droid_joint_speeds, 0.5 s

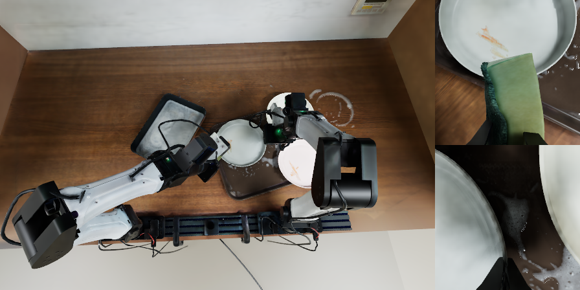R joints -3 92 45 -32 -20 -4, 292 -206 30, 20 33 -92, 10 -94 -32, 3. L joints -55 75 41 -21 -3 -4, 195 -13 98, 36 -42 -83, -75 -66 0, 18. Camera -44 -24 843, 36 -1 -93, -4 -100 -1

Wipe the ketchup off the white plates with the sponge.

[0.00, 0.00, 0.00, 0.00, 0.00, 0.00, 1.00, 0.09, 0.54, 0.32, 0.25, 0.03, 0.07, 0.88]
